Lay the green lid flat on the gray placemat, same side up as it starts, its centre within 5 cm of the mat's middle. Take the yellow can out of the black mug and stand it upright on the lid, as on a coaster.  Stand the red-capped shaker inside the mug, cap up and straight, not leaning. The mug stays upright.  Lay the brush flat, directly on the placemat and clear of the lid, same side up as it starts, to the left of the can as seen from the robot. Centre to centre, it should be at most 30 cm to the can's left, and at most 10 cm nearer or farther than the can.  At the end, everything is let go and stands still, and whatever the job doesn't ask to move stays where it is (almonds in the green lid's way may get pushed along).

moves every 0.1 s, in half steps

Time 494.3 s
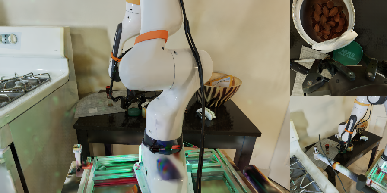C524 R486633490500600500421500439088e503475427

R497496507
R497496507
R499498506
R499498506
R499500506
R499500506
R499500504
R499500504
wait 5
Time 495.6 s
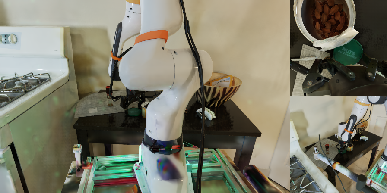C524 R485633491500600500421500438088e503475426

R500504500498500500486
R500504500498500500486
R500504500498500498488
R502504498498500498488
R502504498498500498488
R502504498
R492482501
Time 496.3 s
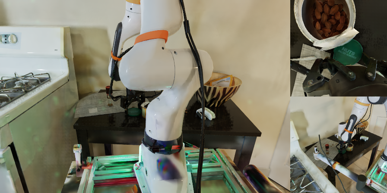C524 R485632491500600500421500438086e503475426

R484460502500502500490
R464416513500506500490
R446376520500510500490
R431346536502512500490
R424332549502514500490
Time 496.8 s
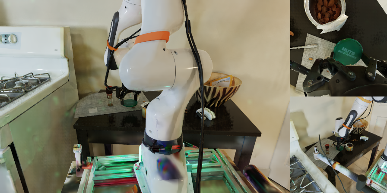C524 R478618497500600499419500441086e503471420

R424336564502514500490
R426348575502514500490
R426366592500514500490
R424380604500514500490
R417432623500516500490
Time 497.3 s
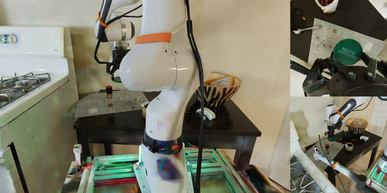C524 R465589513500600501415500447086e502468415

R407480639498518500490
R417568621498512498490
R430634601496508499490
R448680570
R461692554
